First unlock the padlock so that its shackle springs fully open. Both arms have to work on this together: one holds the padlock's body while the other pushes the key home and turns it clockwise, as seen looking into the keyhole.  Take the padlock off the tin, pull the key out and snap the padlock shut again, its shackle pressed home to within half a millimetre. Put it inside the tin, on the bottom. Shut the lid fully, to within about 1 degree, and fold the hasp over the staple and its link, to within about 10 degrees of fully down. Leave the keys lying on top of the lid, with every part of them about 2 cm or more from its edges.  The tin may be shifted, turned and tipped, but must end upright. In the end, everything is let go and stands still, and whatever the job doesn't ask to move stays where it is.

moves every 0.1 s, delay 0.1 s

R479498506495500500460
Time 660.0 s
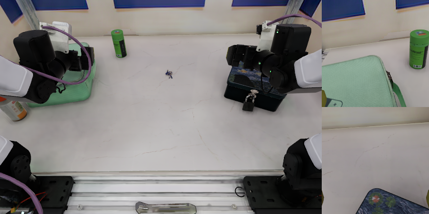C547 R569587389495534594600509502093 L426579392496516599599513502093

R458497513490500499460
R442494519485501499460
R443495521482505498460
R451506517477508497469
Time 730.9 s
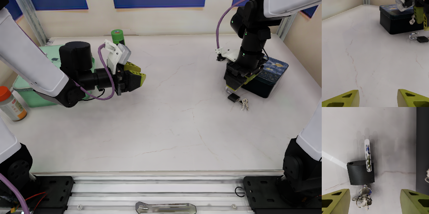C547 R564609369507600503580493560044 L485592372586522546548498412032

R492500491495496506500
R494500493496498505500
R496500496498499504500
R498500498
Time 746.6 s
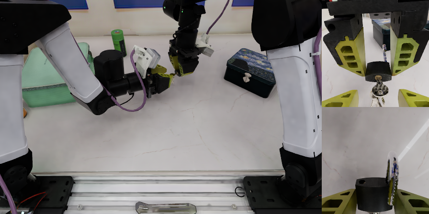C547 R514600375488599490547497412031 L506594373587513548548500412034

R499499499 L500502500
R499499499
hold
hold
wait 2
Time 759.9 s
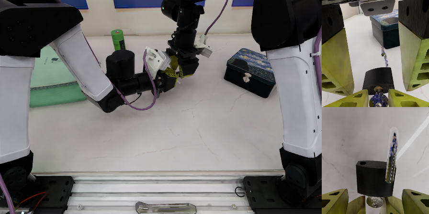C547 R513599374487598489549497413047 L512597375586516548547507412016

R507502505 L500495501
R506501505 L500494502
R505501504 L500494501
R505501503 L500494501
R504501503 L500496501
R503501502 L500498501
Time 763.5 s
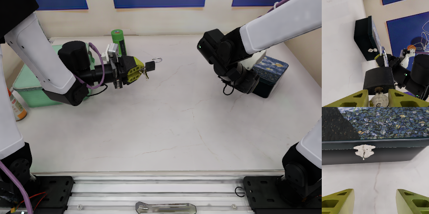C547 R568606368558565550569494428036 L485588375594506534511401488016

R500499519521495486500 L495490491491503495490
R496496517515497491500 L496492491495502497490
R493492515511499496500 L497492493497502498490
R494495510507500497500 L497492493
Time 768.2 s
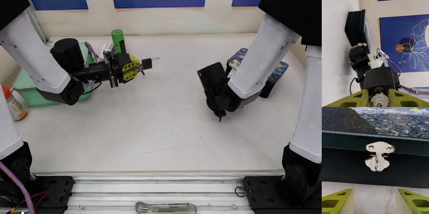C547 R571613376565532569575492434036 L484586372595504531506400495016

R507484511512503498500
R505483509511503500500
R504483508509503501500
R505487505507504501500
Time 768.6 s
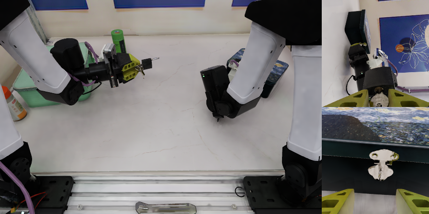C547 R571611378565527571575494434036 L484586372595504531506400495016

R506489504506504501500
R506490504506504501500
R505491504505503501500
R502493503504502501500
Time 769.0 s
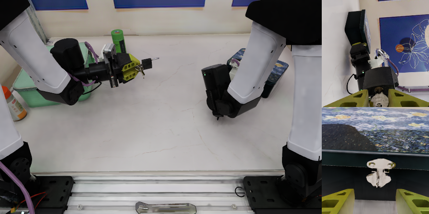C547 R573610378567524570573496432036 L484586372595504531506400495016

R500496502
R499497502
R499498502
R499499502
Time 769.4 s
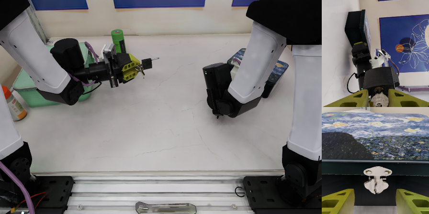C547 R573609378568524570572497431036 L484586372595504531506400495016

R499499502
R499499502
hold
hold
hold
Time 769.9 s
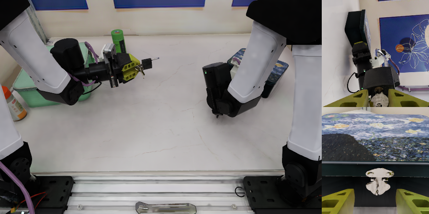C547 R573609379568523570572498431036 L484586372595504531506400495016

hold
R501501501499500499500
R503502501498500498500
R505503502
R505504502
R503505502
R500505501
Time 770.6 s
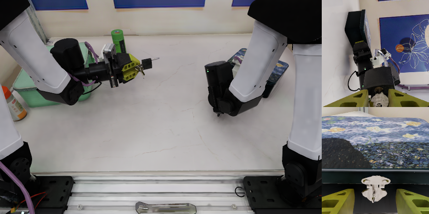C547 R575608379569522569571497430036 L484586372595504531506400495016

R499505500
R498506500
R499506500
R499506500
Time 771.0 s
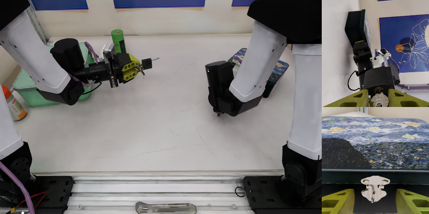C547 R575608379569522569571496430036 L484586372595504531506400495016

R499505500
R498504500
R499503500
R499503499
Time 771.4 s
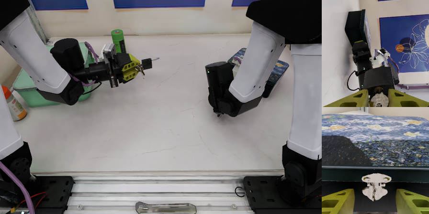C547 R574609379568523569572496430036 L484586372595504531506400495016

R499502499
hold
hold
R501501499499500500463
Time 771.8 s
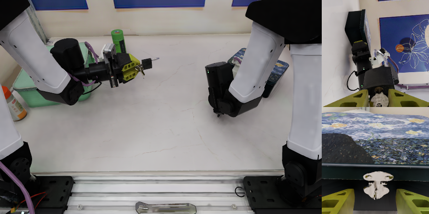C547 R574609379568523569572496431036 L484586372595504531506400495016

R500501499499500500463
R500501499499500500477
R500501499499500500477
R500501499499500500477
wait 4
R500500498493500506490
R499500498487500512490
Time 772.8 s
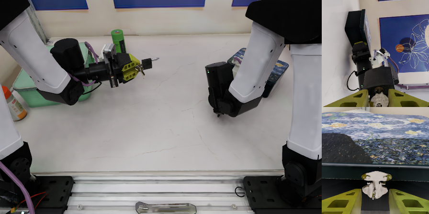C547 R574609379568524569572496431023 L484586372595504531506400495016

R498500497481500517490
R498501497478501518490
R498503495477501520490
R499504493476501520490
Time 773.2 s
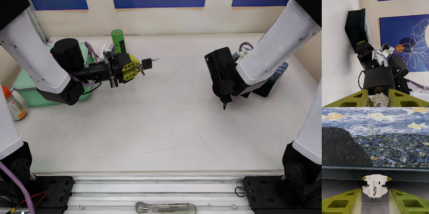C547 R573609379560552561573496432023 L484586372595504531506400495016

R497503491476501520490
R494500491476501520490
R487500487480502517490
R482499484483503515490
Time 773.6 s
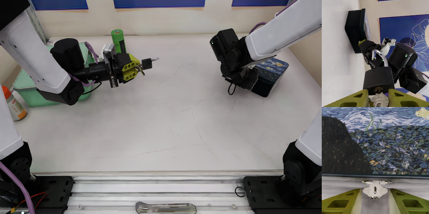C547 R572609378550572549573496431023 L484586372595504531506400495016

R475498480486503513490
R471498477487504512490
R467497477488504512490
R465497477488505512490
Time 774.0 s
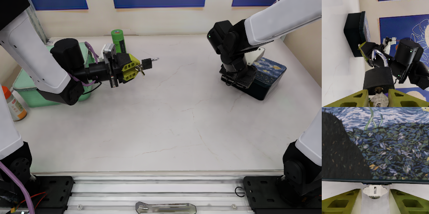C547 R564609372541584536570496429023 L484586372595504531506400495016

R467496479489506511490
R467496480490506510490
R470495483490506510490
R472493484490506510490
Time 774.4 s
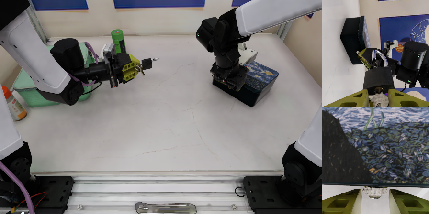C547 R555607367533590526567497426023 L484586372595504531506400495016

R478485489488505513490
R482479492486504515490
R491469498488502513490
R500463502489501511490
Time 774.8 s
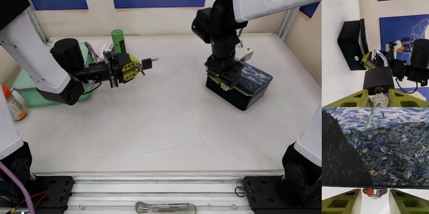C547 R548601365521597516564499423023 L484586372595504531506400495016

R509461505491500508490
R513460507491498506490
R516463510491496505490
R519466512491495505490
